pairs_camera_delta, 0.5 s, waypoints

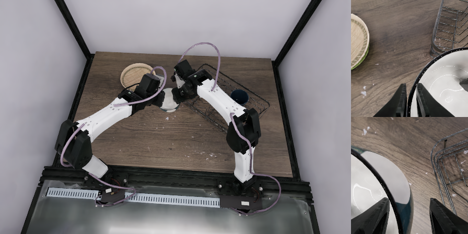R 17 -90 980, -29 19 94, 88 -34 34, 42. L -73 -106 970, 31 -22 92, 92 33 -23, 10. Camera 990, -1 -46 -89

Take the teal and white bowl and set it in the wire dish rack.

R: position x=-3 y=-11 z=-11 rotation rx=+2.0 ry=-0.7 rz=+2.2 grip=-42 | L: position x=+0 y=+1 z=+0 rotation rx=+0.2 ry=-0.2 rz=-0.4 grip=-10
